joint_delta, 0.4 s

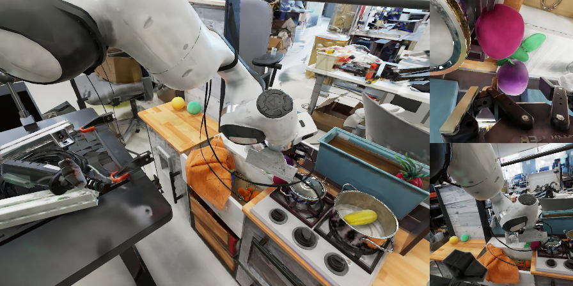R joints -39 81 27 -69 14 170 -69, 766 -257 161, 56 15 -81, -27 96 0, 73. Camera 238 -545 633, 50 63 -60, 79 -62 1

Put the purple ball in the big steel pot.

R524545491578501478512500
